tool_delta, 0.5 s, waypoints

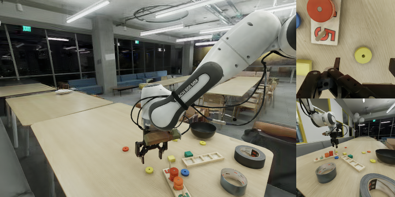R 9 434 559, 0 100 1, -94 0 -35, 78. Camera 500, 0 25 97, 100 2 0

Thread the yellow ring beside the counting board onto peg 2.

R491508551501501496501
